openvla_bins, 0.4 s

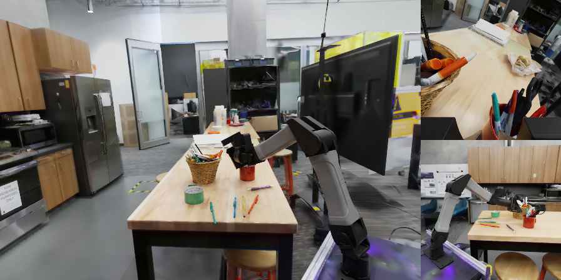R 140 112 1095, -9 3 100, 88 -46 9, 22. Camera 425, -4 -98 -19

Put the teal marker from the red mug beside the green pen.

125 129 137 131 121 121 78
